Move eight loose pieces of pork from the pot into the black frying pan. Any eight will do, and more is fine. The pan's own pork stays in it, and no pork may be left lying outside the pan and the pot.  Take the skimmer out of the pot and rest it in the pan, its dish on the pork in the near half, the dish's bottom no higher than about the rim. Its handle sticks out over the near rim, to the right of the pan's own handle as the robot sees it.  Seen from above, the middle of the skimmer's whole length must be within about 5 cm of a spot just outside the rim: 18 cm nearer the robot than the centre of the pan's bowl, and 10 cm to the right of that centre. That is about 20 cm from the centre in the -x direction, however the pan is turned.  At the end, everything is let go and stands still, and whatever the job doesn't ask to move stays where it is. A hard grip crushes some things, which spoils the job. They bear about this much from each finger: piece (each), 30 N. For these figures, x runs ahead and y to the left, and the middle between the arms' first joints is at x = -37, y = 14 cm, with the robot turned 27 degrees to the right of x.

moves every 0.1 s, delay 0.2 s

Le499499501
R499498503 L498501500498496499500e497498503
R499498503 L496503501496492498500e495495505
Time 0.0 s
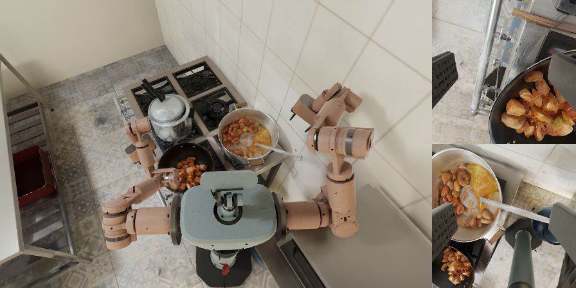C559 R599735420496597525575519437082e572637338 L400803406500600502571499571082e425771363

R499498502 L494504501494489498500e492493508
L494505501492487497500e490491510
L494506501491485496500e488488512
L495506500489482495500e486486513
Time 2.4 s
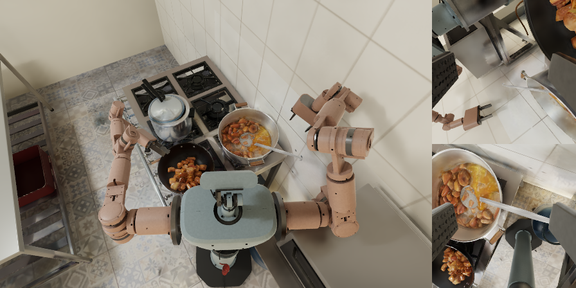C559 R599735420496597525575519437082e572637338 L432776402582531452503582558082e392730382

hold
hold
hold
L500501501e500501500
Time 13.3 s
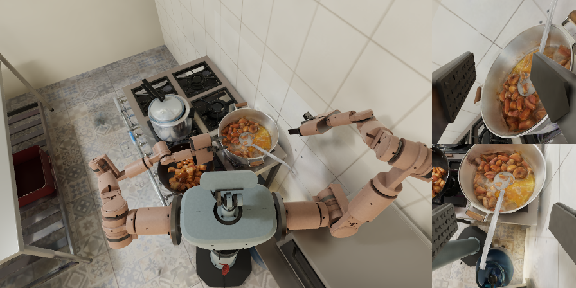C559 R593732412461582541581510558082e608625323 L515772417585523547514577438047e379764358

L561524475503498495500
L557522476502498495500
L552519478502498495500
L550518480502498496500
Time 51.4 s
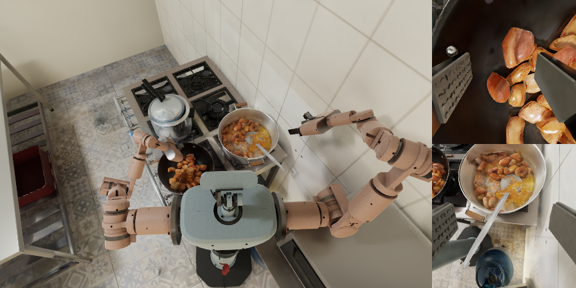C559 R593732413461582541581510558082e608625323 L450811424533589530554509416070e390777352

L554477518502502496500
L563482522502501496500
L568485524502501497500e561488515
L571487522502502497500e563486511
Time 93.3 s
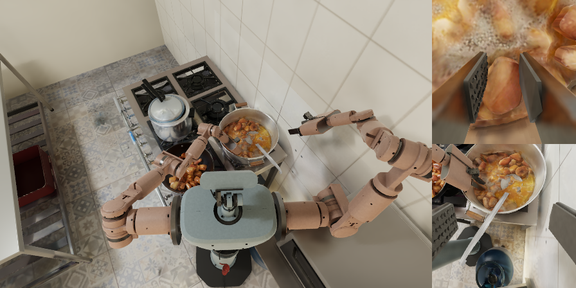C559 R593732413461582541581510558082e608625323 L531829436540590517562488422025e455749367

L500500500500500500492
L500500500500500500495
L500500500500500500506
hold
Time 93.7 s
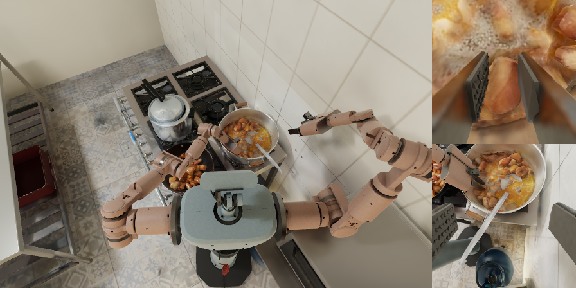C559 R593732413461582541581510558082e608625323 L531829436540590517562488422024e455749367

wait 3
L499492500
L498485499
L496478497
L493474495
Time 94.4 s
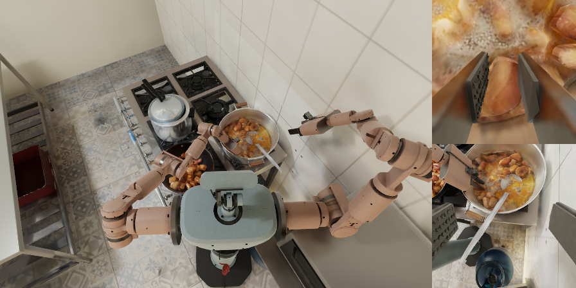C559 R593732413461582541581510558082e608625323 L530827436539590517561488422024e454750367

L487469493
L481465491501500499500
L474457504510504497500
L469453516517506495500
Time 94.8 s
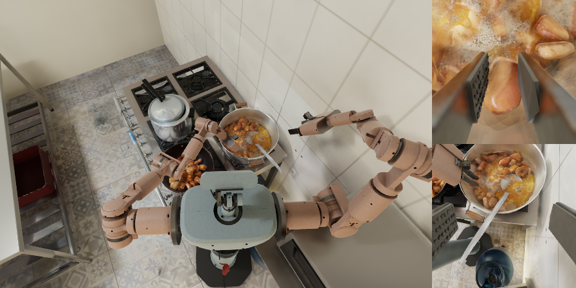C559 R593732413461582541581510558082e608625323 L526812433540590517561488421024e448755366

L465467517515504497500
L462483514511503500500
L451495506506501502500
L440503499502500502500e467522492
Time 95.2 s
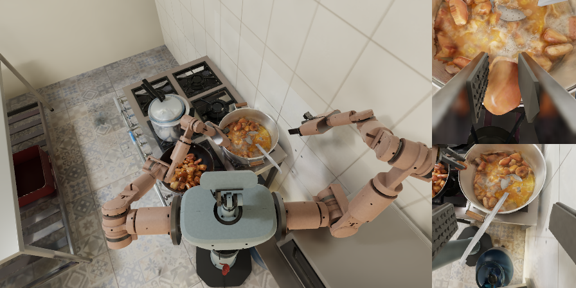C559 R593732413461582541581510558082e608625323 L512797439545583533555503417024e435764365

L433508493501500503500e465524488
L431509488499499503500
L429512486499500503500
L429512486499500503500
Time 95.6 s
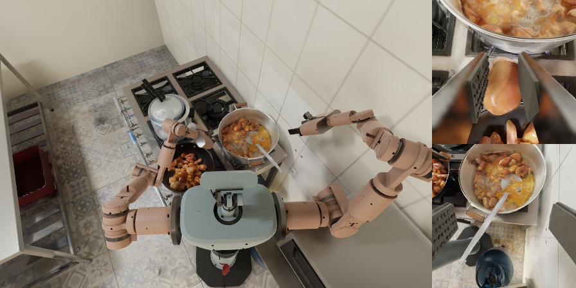C559 R593732413461582541581510558082e608625323 L489798435542584534554507416024e422771362

L429516484498499504500
L431517483498499505500
L442521486498499505500
L452524489498498504500
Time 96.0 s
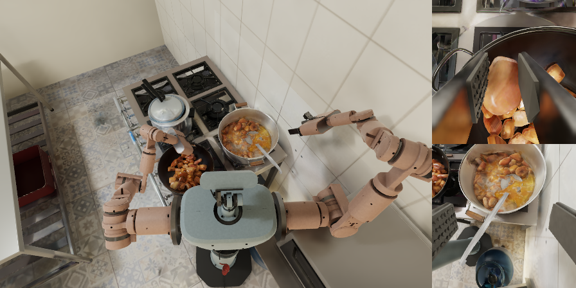C559 R593732413461582541581510558082e608625323 L461803428538587532553508416024e402777356

L464531492497498504500
L473537494497498505500
L482531495498499504500
L488523496498499502500e486501491
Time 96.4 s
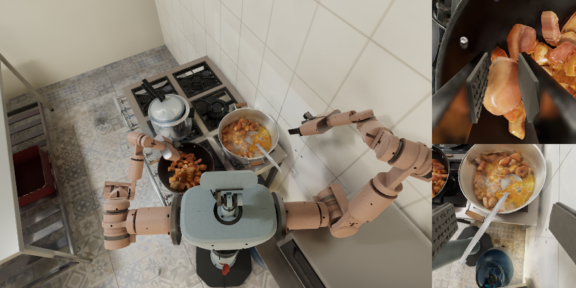C559 R593732413461582541581510558082e608625323 L443814423532590530554509416024e389780348

L494512498e489499496
L497504499
hold
hold
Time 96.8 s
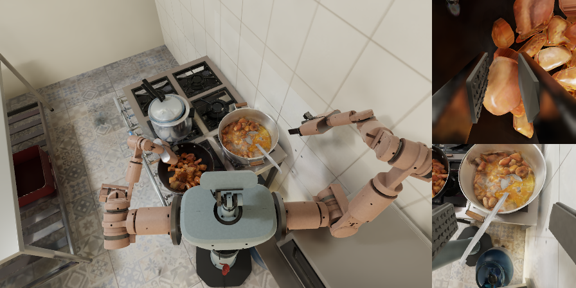C559 R593732413461582541581510558082e608625323 L438822422529591529555509417024e386781345

L501500500500500500518
L500500500500500500518
L500500500500500500507
hold
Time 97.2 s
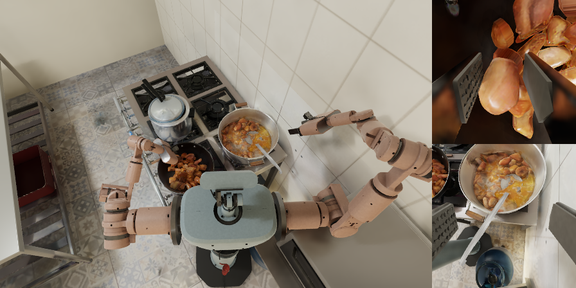C559 R593732413461582541581510558082e608625323 L438822422529591529555509417041e386781345

hold
hold
L503491501
L506483501501501499500
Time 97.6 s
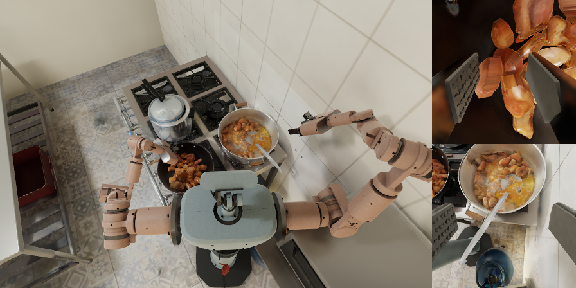C559 R593732413461582541581510558082e608625323 L438822422529591529555509417041e386781345

L514469503502501497500
L521458505503501496500
L531463510503502496534
L539472512503502495534
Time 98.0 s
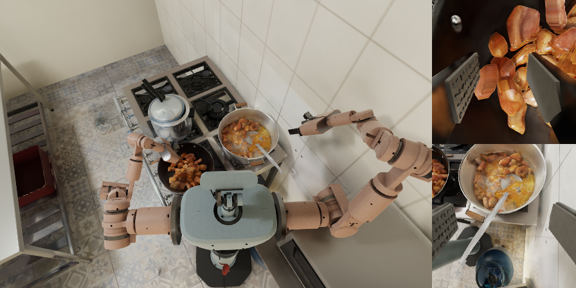C559 R593732413461582541581510558082e608625323 L443812422532590530554508416041e389779350

L552477517502502496510
L562482522502501497500
L568484524502501497500
L569487524502501497500
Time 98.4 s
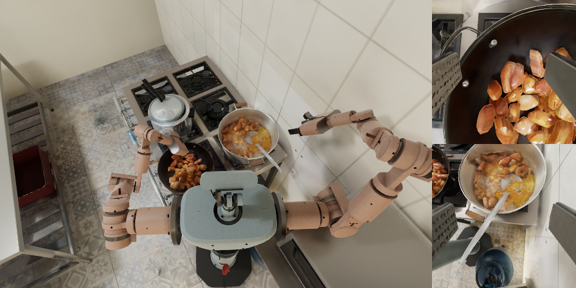C559 R593732413461582541581510558082e608625323 L463802431538587532553508416075e402774359

L571489522501501497500
L572491521501502497500
L570493516502502496500
L569496511502502495500
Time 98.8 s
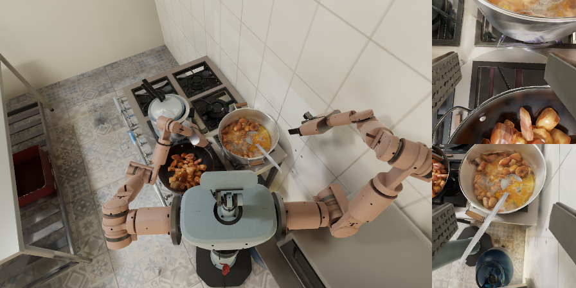C559 R593732413461582541581510558082e608625323 L491798442541585533553507416075e422767366

L563498500501502494500
L559499490501503494500
L542501489501502496500
L526501491500501497500
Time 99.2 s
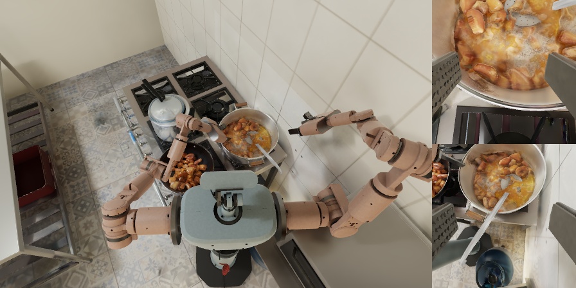C559 R593732413461582541581510558082e608625323 L518796445549580535551506414075e437762366

L513500495
L504500498
hold
hold
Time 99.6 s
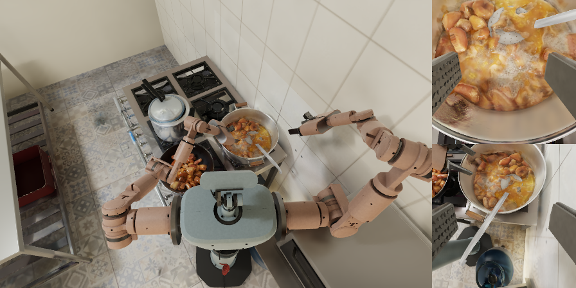C559 R593732413461582541581510558082e608625323 L524797443551579534550505414075e442762365

hold
L504496495502503499469
L507492491505505498469
L515484480511509495488
L522479471515514493500
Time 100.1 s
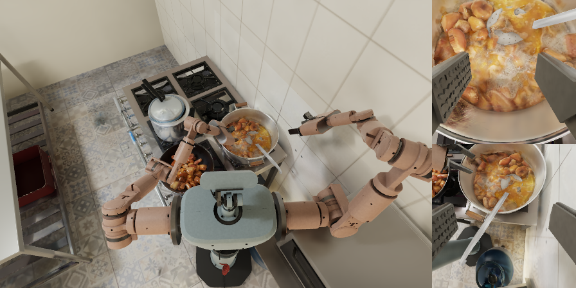C559 R593732413461582541581510558082e608625323 L526795441553577535548507413048e440765363

L527481463518516492500e477524486
L529483460520516492500e472524486
L527491460521516492500
L527495461521515492500
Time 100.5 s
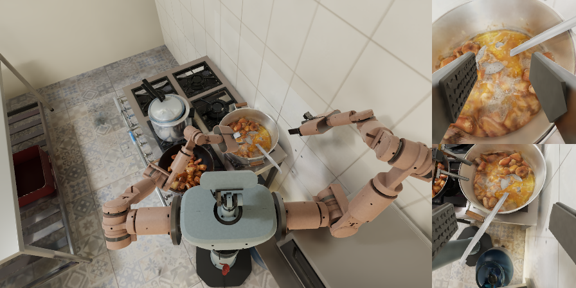C559 R593732413461582541581510558082e608625323 L538786427569560541529528409046e434774356

L525501463519512492500
L525503466518510492500
L524508465518510493500e481513485
L524509465518509492500e480508491
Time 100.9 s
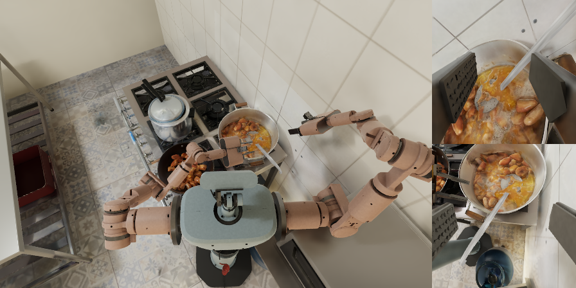C559 R593732413461582541581510558082e608625323 L550784413583538542517554418046e426782348

L523512466519508492500
L524514466518507492500
L518512474513505494500
L511510482508504496500
